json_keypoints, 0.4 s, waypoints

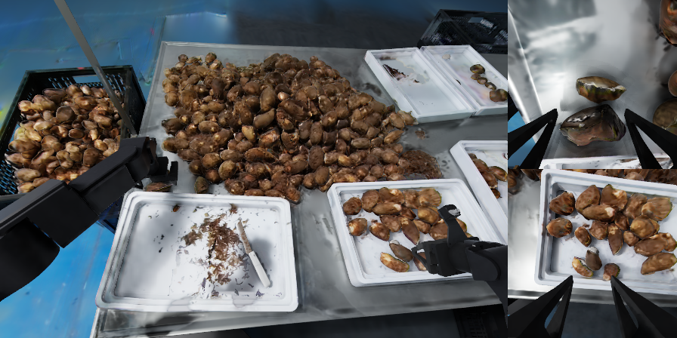R 303 -683 143, 39 -1 -92, 9 -99 5, 58. L 579 1 22, -4 -7 -100, 6 -100 7, 99. Camera 185 -206 714, 53 -11 -84, -8 -99 8
{"right": {"points": [256.9, -681.2, 253.5, 299.8, -644.1, 140.8, 306.7, -721.2, 144.8]}, "left": {"points": [584.2, 10.0, 141.5, 583.3, -58.1, 26.0, 575.7, 60.9, 17.8]}}

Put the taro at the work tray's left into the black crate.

{"right": {"points": [257.2, -681.3, 253.6, 300.0, -643.6, 140.9, 307.1, -722.0, 144.9]}, "left": {"points": [579.9, 9.1, 138.6, 575.0, -59.8, 23.8, 567.1, 58.8, 14.8]}}
